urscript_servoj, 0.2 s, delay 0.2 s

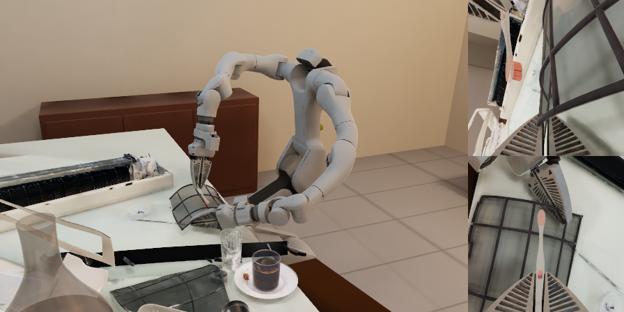R joints 18 10 -110 -61 52 -49 44, 562 189 119, 21 20 -96, 96 15 24, 10. L joints 74 52 14 -56 39 -56 -1, 615 309 32, 74 -61 -30, -37 0 -93, 5. Camera 963 1684 803, -32 -88 -34, -94 34 0
servoj([0.3124, 0.1742, -1.9163, -1.0710, 0.9133, -0.8576, 0.7717]) # right
rq_move(234) # right
servoj([1.2931, 0.9025, 0.2409, -0.9793, 0.6757, -0.9700, -0.0115]) # left
rq_move(245) # left

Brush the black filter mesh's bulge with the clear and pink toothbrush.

servoj([0.2895, 0.1590, -1.9183, -1.0802, 0.9049, -0.8394, 0.7546]) # right
rq_move(255) # right
rq_move(255) # left
